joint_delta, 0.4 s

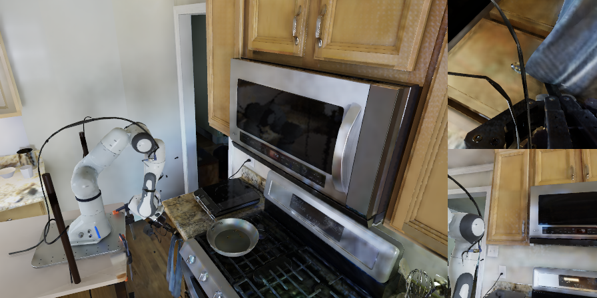R joints 1 45 8 -145 -154 124 139, 420 9 -93, 67 -23 -70, -18 87 -46, 0. Camera 237 -1375 1078, 30 86 -41, 94 -33 0

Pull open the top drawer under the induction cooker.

R477467476470522663486500
